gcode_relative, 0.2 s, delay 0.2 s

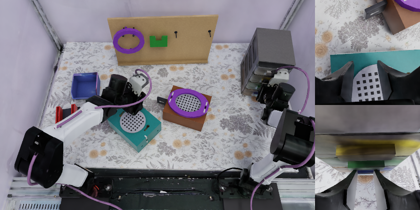R 405 -434 93, 91 -15 -38, -16 -99 0, 27. L 318 113 125, 54 -51 -67, -68 -73 1, 38. Camera -173 12 972, 50 2 -87, 1 -100 -2

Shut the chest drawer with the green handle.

T1 G91 G1 X-9.2 Y2.2 Z-1.3 A0.3 B0.3 C0.3 S26.7
T2 G91 G1 X0.0 Y0.0 Z0.0 A0.0 B0.0 C0.0 S38.4
